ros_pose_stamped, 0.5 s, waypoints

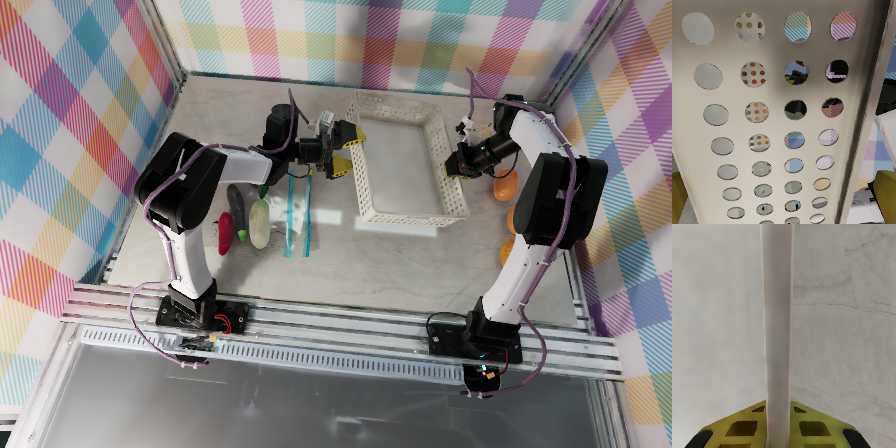R 387 -240 99, 6 50 -87, 23 -85 -47, 5. L 371 -3 168, 20 -97 -16, -4 -17 98, 100. Camera -185 3 860, 47 3 -88, 10 -100 2
right_pose: {position: {x: 0.3866, y: -0.2404, z: 0.0985}, orientation: {x: -0.960, y: -0.106, z: -0.061, w: 0.251}}
right_gripper: {position: 0.0052}
left_pose: {position: {x: 0.3712, y: -0.0031, z: 0.1680}, orientation: {x: 0.760, y: 0.049, z: 0.088, w: 0.642}}
left_gripper: {position: 0.0996}

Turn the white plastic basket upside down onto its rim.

right_gripper: {position: 0.0000}
left_pose: {position: {x: 0.3815, y: -0.0133, z: 0.1612}, orientation: {x: 0.760, y: 0.063, z: 0.092, w: 0.641}}
left_gripper: {position: 0.1000}
